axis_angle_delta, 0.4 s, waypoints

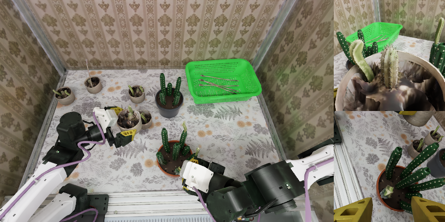R 46 -89 286, 49 62 -62, 87 -38 31, 39. L 237 107 252, 47 -86 -18, -88 -48 0, 83. Camera -91 -12 840, 54 -3 -84, -3 -100 2

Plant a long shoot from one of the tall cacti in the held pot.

right position: 0.2 1.4 -1.6; rotation: -0.23 -0.41 0.88 3.5; gripper: 4.0
left position: 0.0 -0.1 0.1; rotation: -0.05 -0.48 0.88 0.2; gripper: 7.2
